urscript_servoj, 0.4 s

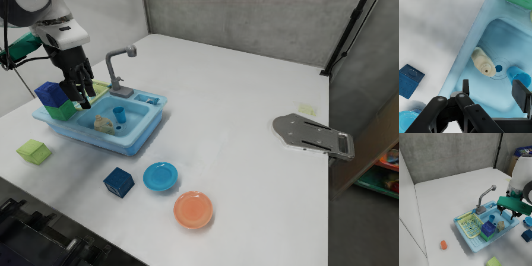R joints 7 17 7 -133 -5 150 79, 505 128 196, 0 -1 -100, 86 50 -1, 57. Camera 205 -344 543, 64 27 -72, 40 -91 2
servoj([0.1258, 0.3035, 0.1225, -2.3235, -0.0837, 2.6106, 1.3739])
rq_move(91)

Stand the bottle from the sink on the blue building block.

servoj([0.1096, 0.3489, 0.1276, -2.3082, -0.0806, 2.6392, 1.3062])
rq_move(92)
